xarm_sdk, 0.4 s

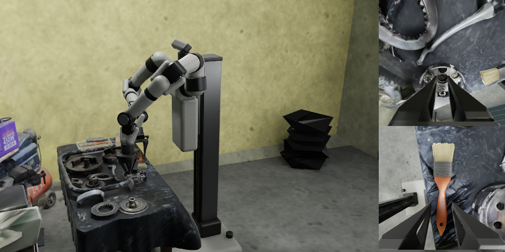R 286 58 16, 4 42 -91, 99 -12 -1, 44. L 383 254 36, 0 1 -100, -61 -79 -1, 23. Base. Camera 685 1802 816, -33 -88 -34, -93 35 0
right.set_servo_cartesian([286.2, 58.0, 16.4, -179.4, -24.9, 82.7])
right.set_gripper_position(414)
left.set_servo_cartesian([383.3, 253.6, 36.1, -179.5, 0.3, -37.5])
left.set_gripper_position(216)
base.move(0.0, 0.0, 0.0)

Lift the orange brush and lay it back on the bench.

right.set_servo_cartesian([281.8, 60.6, 29.1, -178.4, -25.4, 82.6])
right.set_gripper_position(429)
left.set_servo_cartesian([383.6, 253.0, 28.2, -179.6, 0.4, -37.5])
left.set_gripper_position(154)
